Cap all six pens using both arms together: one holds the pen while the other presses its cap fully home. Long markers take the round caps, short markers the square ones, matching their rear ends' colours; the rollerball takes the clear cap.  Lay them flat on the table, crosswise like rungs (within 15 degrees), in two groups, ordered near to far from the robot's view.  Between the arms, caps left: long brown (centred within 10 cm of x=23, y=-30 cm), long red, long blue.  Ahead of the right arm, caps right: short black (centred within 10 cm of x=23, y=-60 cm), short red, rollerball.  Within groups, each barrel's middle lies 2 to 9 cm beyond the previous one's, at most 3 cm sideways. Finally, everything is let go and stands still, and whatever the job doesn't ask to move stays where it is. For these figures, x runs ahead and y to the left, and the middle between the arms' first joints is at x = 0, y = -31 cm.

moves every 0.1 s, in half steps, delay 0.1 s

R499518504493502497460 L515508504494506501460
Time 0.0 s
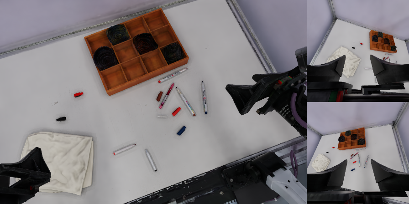C574 R554611299453533582588524541083 L427613252461536585584477549083

R500534510486504492460 L528516507490512502460
R498562519477508487467 L547528512482520506471
R497584523468512482494 L557536515475524508500
R498582522470512483500 L548534513477520510500
R501588521470516483500 L544534512477518510500
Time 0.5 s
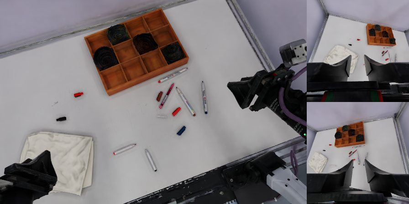C574 R553619302457544579590523537040 L435618254472543586590482539042

R504590521470516483500 L542526511480518512500
R503584518473516483500 L541520510483518512500
R502588520471516485500 L545520511483520512500
R502590520473516483500 L544520512483520512500
R502586520473516483500 L544516512484520510500
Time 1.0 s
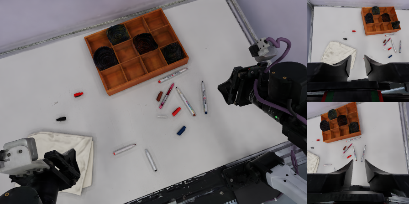C574 R553636305468563571595519527039 L446626256483556581596491526042

R501590521473516483500 L547518515483522512500
R500588523474516484500 L549520516483522509500
R500584523477516484500 L550520514483524509500
R498584524478516485500 L556524514481526508500
R497584526480516487500 L563522514481528508500
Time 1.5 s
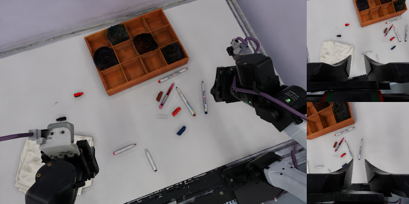C574 R553654308481580557598512517039 L456634259490567574599500513042

R497574526484514488500 L558518513484528507500
R497576526484514488500 L562524516482528506500
R497578526483514486500 L563528514479530507500
R498566524486514489500 L557522515483526505500
R498552524490512490500 L563528514481530505500
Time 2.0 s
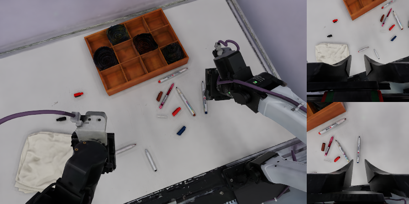C574 R552671311491590543599505510039 L467642262499577564600506495042

R496534527498512493500 L566532514479532507500
R495516532504510495500 L558522513483528505500
R495504529505508497500 L564530513481530505500
R497494526507506498500 L565532511478532505500
R497488523508506499500 L558524513483528505500
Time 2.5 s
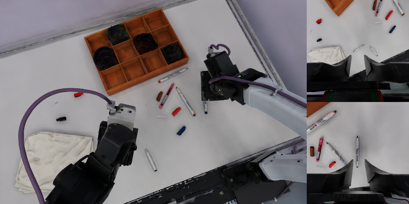C574 R552679311496593536600501506039 L478650264505585552597508478042

R498488522508506499500 L564532513481530505500
R499490520507506498500 L564536510478532505500
R499490520507506498500 L558526511482528503500
R499492517506504499500 L561534510478530505500
R501496508 L560538505477532507500
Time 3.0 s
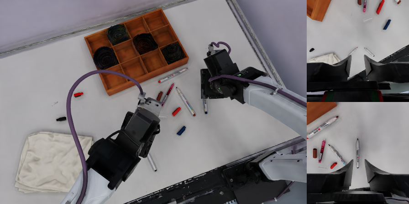C574 R552678313497592538600501505039 L489659268509592539592507461042

L555530505481528505500
L550532502481528505500
L539526496481524505500
L538518500483522505500
L534516499486520504500
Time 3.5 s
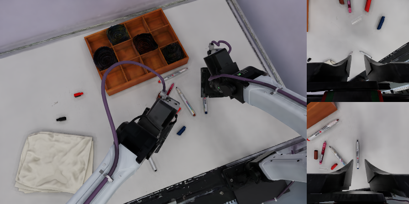C574 R552677314498592540600501504039 L498666270511596526585504448042

L526514493486516504500
L522510492488514503500
L519508492490512502500
L516508493490512502500
L516508493490512502500
